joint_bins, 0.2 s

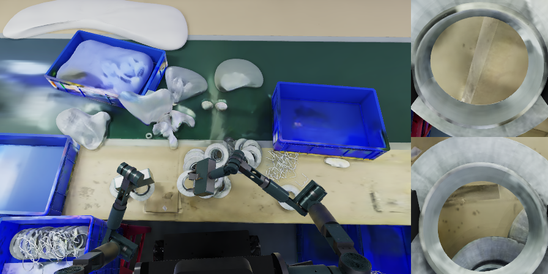R joints -49 86 39 -90 52 77 -25, 402 69 133, 7 61 -79, 99 -13 -1, 71. L joints -104 -94 121 -119 -5 132 -49, 396 303 106, 1 0 -100, 27 -96 1, 70. Camera 77 13 1282, 43 -2 -90, -5 -100 0

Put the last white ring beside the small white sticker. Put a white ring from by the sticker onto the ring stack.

127 152 116 152 110 120 133 212 126 128 102 131 135 128 109 209
